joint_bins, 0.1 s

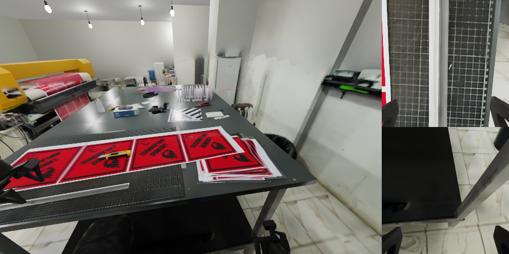R joints 26 -8 -1 115 0 -35 0, 451 -272 -220, 80 -5 -60, 4 -99 14, 89. L joints 55 92 -60 -81 22 0 84, 473 654 82, 8 -33 -94, -98 -22 -1, 90. Torso joints -208. Base. Head 0 29. Camera 150 62 523, 87 0 -49, 0 -100 -1

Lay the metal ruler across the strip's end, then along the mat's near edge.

128 128 128 128 128 128 128 253 128 128 128 128 128 128 128 253 128 128 127 128 128 128
